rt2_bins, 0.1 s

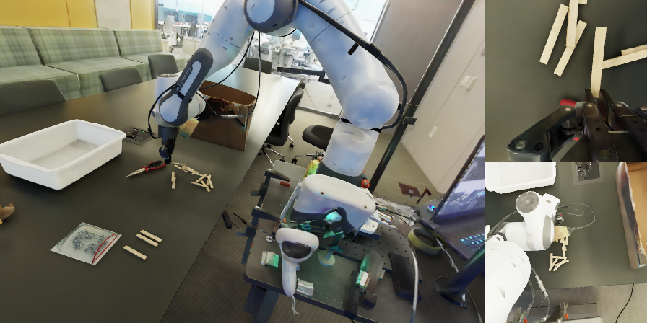R 624 -31 55, 0 0 -100, -31 95 0, 9. Camera 89 662 599, 25 -82 -51, -91 -38 16

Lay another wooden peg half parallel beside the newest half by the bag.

0 128 128 128 128 128 128 254
